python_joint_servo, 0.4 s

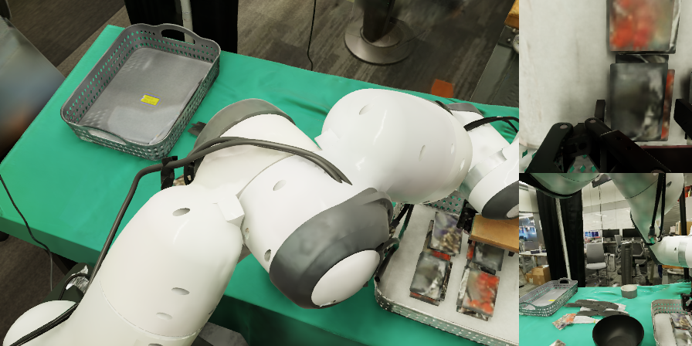R joints -18 38 -9 -95 4 134 -41, 620 -310 56, 0 -8 -100, -23 97 -8, 64. Camera 10 -227 961, 45 32 -83, 58 -82 0
arm.servo_j([-0.308, 0.664, -0.162, -1.661, 0.067, 2.345, -0.718])
arm.gripper.move(0.064)

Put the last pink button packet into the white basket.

arm.servo_j([-0.331, 0.645, -0.135, -1.685, 0.076, 2.347, -0.738])
